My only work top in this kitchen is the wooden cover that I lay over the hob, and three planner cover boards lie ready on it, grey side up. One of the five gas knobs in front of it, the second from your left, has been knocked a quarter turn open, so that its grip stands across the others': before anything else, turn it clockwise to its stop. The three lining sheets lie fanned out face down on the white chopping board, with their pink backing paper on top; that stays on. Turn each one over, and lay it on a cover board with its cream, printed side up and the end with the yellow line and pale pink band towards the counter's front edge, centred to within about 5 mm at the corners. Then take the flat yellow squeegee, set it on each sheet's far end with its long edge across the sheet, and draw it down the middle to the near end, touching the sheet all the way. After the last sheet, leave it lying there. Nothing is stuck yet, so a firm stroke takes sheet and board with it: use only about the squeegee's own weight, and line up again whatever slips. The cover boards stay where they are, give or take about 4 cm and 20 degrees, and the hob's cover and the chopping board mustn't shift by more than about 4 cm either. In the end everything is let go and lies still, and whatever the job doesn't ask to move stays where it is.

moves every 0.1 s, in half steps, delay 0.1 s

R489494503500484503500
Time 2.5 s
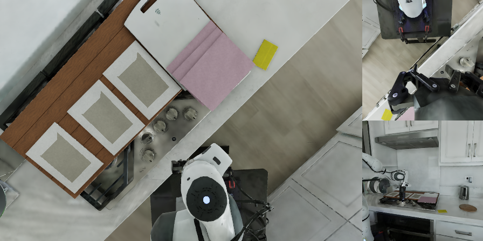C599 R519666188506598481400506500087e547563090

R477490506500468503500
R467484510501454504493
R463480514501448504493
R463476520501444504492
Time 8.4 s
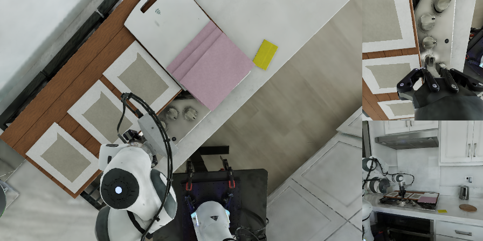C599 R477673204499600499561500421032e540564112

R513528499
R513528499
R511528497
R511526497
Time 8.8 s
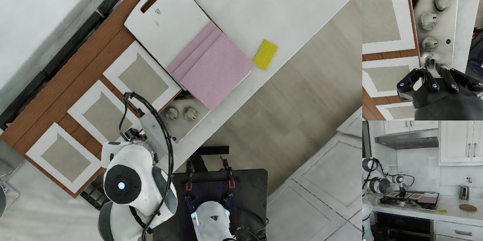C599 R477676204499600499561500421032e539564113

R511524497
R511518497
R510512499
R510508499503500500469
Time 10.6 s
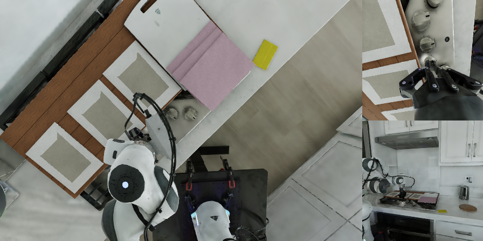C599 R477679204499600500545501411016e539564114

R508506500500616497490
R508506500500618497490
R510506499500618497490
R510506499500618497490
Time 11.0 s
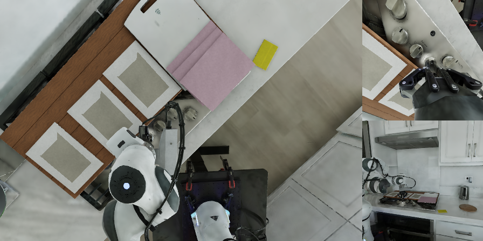C599 R477679205499600501490500401016e539564113

R508508497500620497490
R508508497499620496490
R509508494499584496490
R509508494500550494490
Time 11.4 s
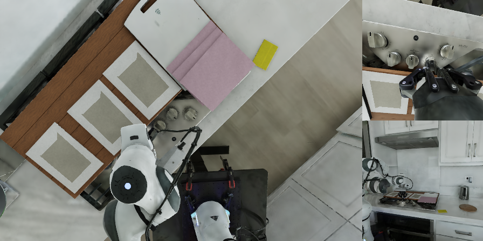C599 R477679205498600500437499423015e539564113

R509508494500524494490
R507508493500514494490
R507508493500512494490
R507508493500512494490
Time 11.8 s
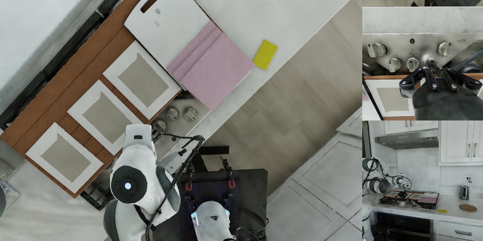C599 R478679205498600500428499430015e539564113

R507508493499510496490
R507506493500508497490
R507506493499508499490
R507506493499506499490
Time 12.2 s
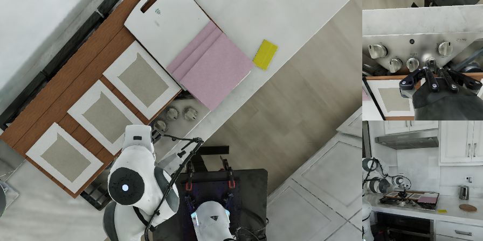C599 R478679205500600501427501432016e539564113

R507506493
R507506493
R507506493
R507506493499502499517
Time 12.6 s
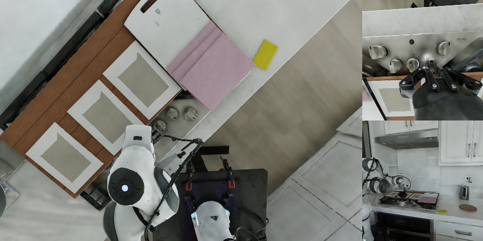C599 R478679205500600501426501433016e539564113

R507506493499502499517
R507506493499502499516
R501500499500496500509
R494498497500492500500
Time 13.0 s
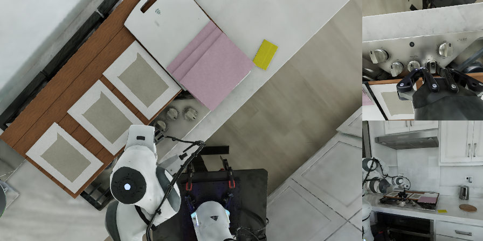C599 R479680205501600501423501436032e539564113

R494498497500492500500
R494498497500492500500
R494498497499494501500
R494498497
R496498499
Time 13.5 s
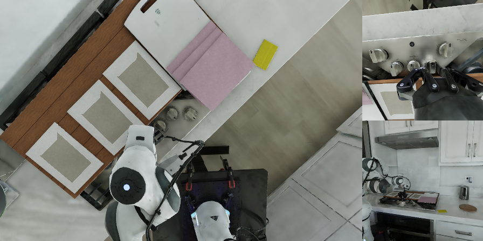C599 R479680205501600501424501435033e539564113

R496498499
R499454501
R501410504499502504500
R521386527499514516500
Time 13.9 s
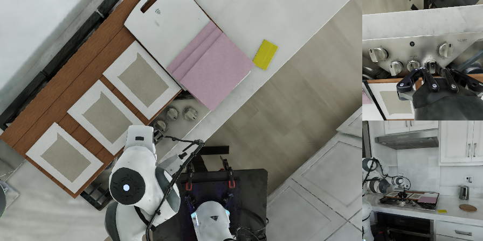C599 R479680205501600501425501434033e539564113

R539372548500526525500
R562384565498534533500
R575400572498538535500
R573416568498538535500
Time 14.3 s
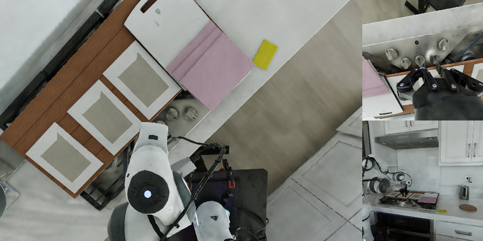C599 R484665210490599502417493444033e544563107

R568426562497536534500
R548440548497528528500
R548440548500528528500
R552440550498530530500
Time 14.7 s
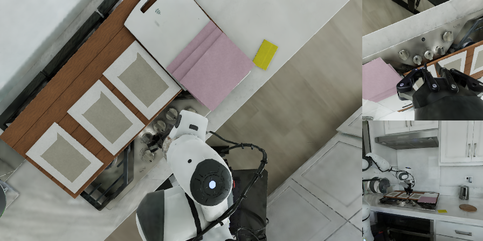C599 R495658219476597505411480460033e547563105

R547444544500524525500
R558442547501526527495
R562442548501528530495
R554446543501526527500
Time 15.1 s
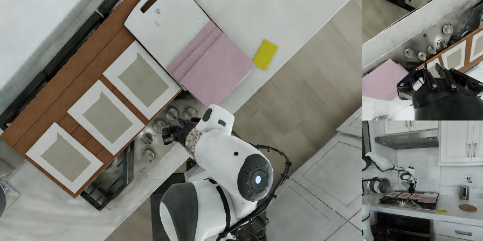C599 R502654224467594508409470471031e549563104

R562446545503526528500
R568446545503528531500
R561450541503526528500
R569452541503526528500
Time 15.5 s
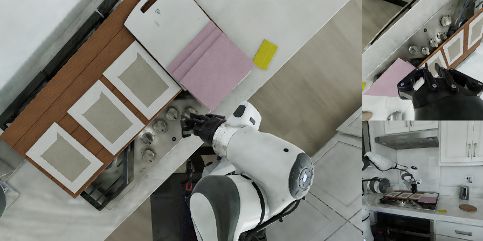C599 R513649230455588514411457486028e551563104

R573454543503528528500
R566456538503524525500
R573458537501526527500
R579460537503528528500
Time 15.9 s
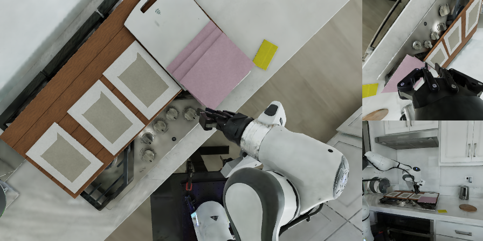C599 R522647234448583521415447497028e553563104

R573464534503524528500
R582470531503524528500
R585474529501526530500
R583478527501524527500
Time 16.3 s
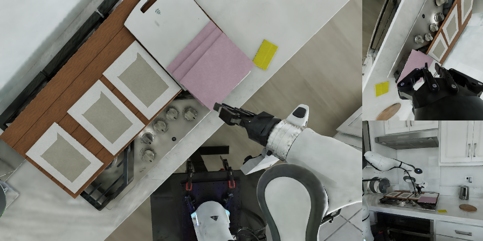C599 R535644238441575531424436510028e555563104

R588482526501524527500
R590482523501524527500
R590484523503524528500
R595486519503524528500
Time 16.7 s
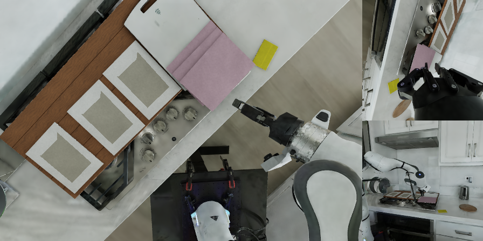C599 R548644240437568539435427521028e556563105

R596490517504524527500
R595492516503524525500
R572488516503518520500
R561490513504514518500
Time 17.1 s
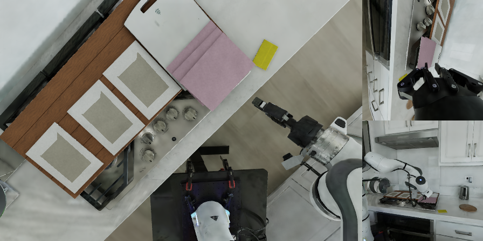C599 R562646241436560548447420529028e558564107

R552488513504512516500
R551490511506510514500
R548488511504508513500
R544486510506508511500
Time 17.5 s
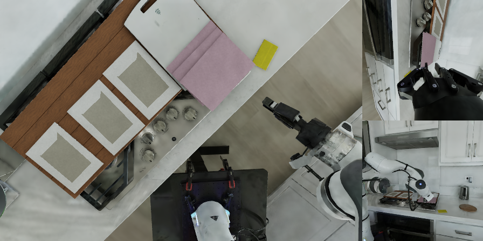C599 R569648241436556552454417533028e559564109

R537484511504506510500
R532482513506506509500
R530482513506504509500
R530482513506504509500
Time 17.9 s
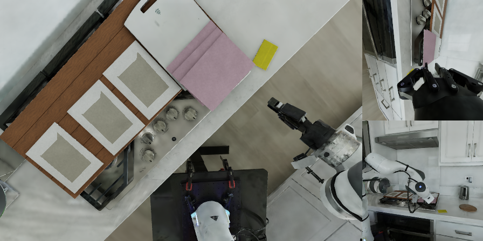C599 R573649241436554554458416535028e560564110

R531482511506504509500
R528482511507502507500
R523480511506502506500
R516478513506500503500
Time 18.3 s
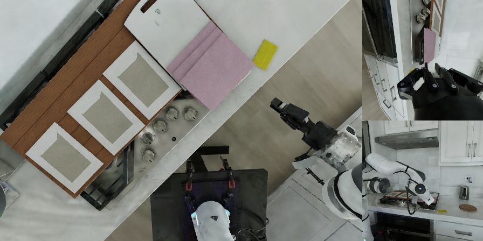C599 R576650240436553556461415535028e560564111

R513476513506500503500
R513476513506500503500
R513476513506500503500
R513478513
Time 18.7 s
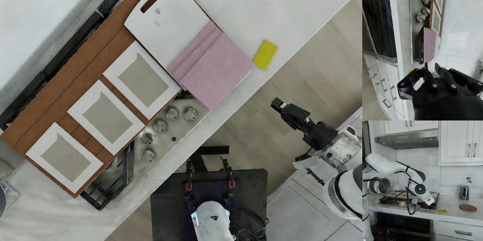C599 R576649241436552556462415535028e560564111

R510484510
R507494507
R501500504
R500504503
